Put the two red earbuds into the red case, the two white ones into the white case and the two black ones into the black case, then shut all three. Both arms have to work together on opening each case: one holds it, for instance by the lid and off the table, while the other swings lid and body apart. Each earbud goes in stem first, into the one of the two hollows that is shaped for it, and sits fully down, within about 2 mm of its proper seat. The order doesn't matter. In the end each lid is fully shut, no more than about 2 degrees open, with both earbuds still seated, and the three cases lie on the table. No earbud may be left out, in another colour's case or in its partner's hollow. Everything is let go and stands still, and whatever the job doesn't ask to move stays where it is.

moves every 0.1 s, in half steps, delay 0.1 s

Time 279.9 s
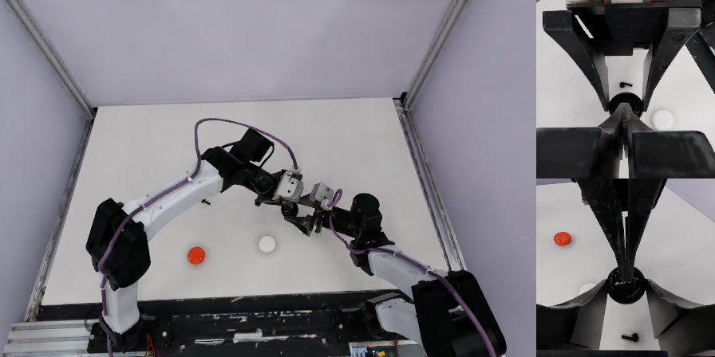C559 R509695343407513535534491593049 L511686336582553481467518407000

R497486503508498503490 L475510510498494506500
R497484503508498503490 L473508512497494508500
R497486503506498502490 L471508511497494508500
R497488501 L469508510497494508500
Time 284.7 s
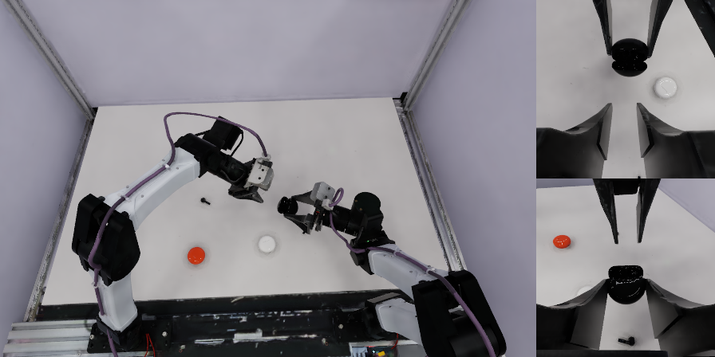C559 R509693344407510535534488593049 L493687346581556486472517406031

L415546507488506511500
L418554505486506510500
L415562507483506511500
L415568507482506511500
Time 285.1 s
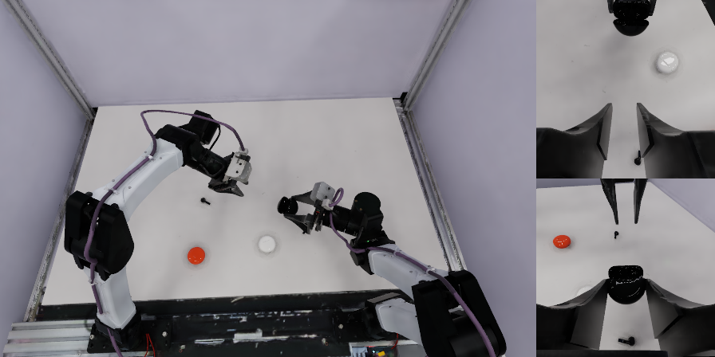C559 R509693344407510535534488593049 L480689351581558487472518406031

L418566505480506510500
L416566503480508508500
L417564501480508508500
L420564498480508508500
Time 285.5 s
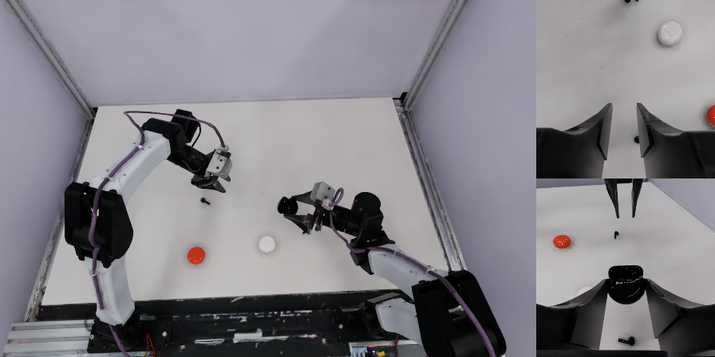C559 R509693344407510535534488593049 L467694357579560487472517405031

L422570494480506510500
L427572492480506510500
L432572489479506512500
L443566487479506512500
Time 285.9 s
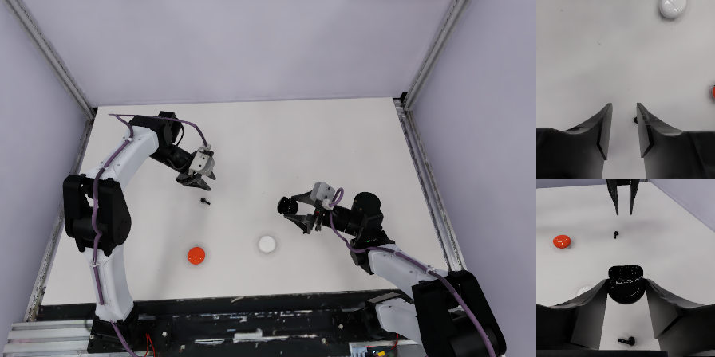C559 R509693344407510535534488593049 L456700361579560486472516405031

L455566482479506512500
L466566476478506514500
L471566473478506514500
L473562474478506514500
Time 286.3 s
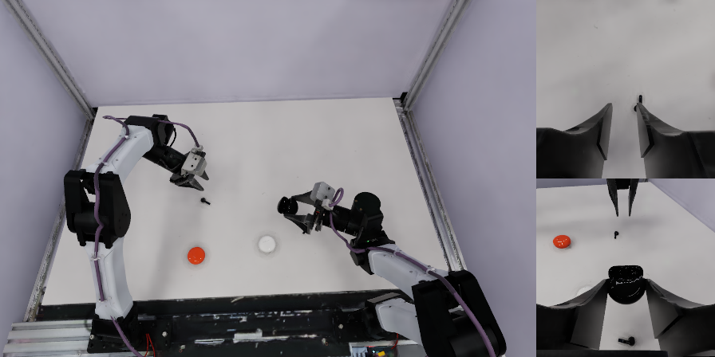C559 R509693344407510535534488593049 L451704363579560485471515405031

L473558474478504514500
L478556473479504512500
L481554470479504512500
L485556469480504510500
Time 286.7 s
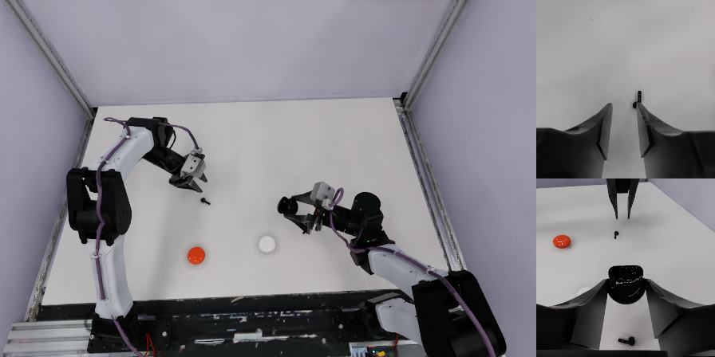C559 R509693344407510535534488593049 L450707364578561484471514405031

L485560469480504510500
L485558469480504510500
L485556469480502510500
L486552468479502512500
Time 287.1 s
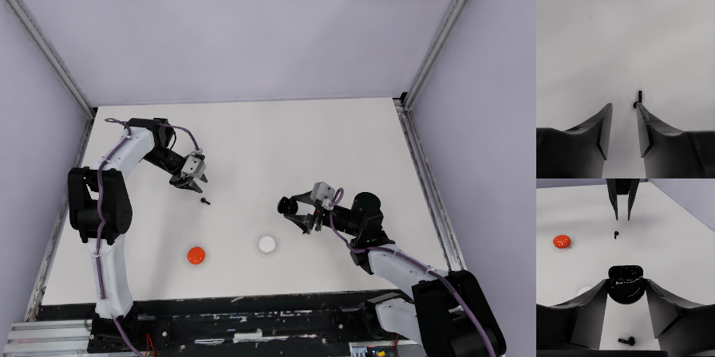C559 R509693344407510535534488593049 L450709364578561484470514406031

L486550468479502512500
L485550465479502512500
L485550465479502512500
L486546468480502510500
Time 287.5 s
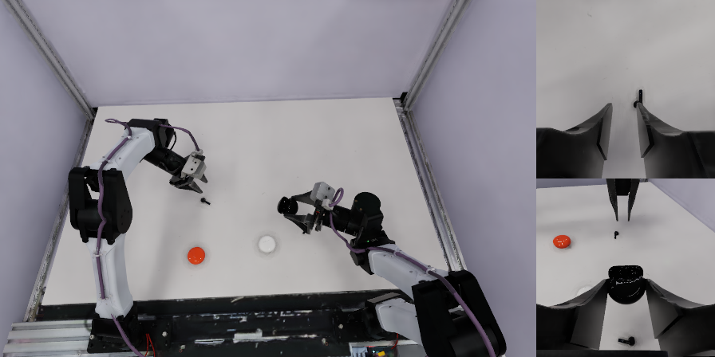C559 R509693344407510535534488593049 L449709364578561484470514406031

L490530475485502507500
L495512483490502503500
L498496489
L500492494
